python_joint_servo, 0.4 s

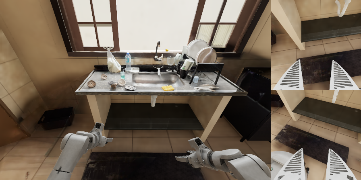R joints -77 -28 7 -124 5 -62 27, 409 -281 -150, 49 21 -85, 38 -92 -1, 82. L joints 59 11 3 -114 -1 69 -8, 523 246 -147, 57 -4 -82, -16 -99 -6, 98. Base. Camera 51 23 583, 84 0 -55, 0 -100 0
right.servo_j([-1.341, -0.482, 0.119, -2.163, 0.096, -1.081, 0.472])
right.gripper.move(0.082)
left.servo_j([1.027, 0.194, 0.048, -1.990, -0.010, 1.200, -0.136])
left.gripper.move(0.098)
base.move(0.000, 0.000, 0.000)

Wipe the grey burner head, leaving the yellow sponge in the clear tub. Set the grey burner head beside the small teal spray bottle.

right.servo_j([-1.459, -0.742, 0.327, -2.208, 0.175, -0.950, 0.772])
right.gripper.move(0.084)
left.servo_j([0.872, 0.329, 0.090, -2.031, -0.030, 1.297, -0.239])
left.gripper.move(0.100)
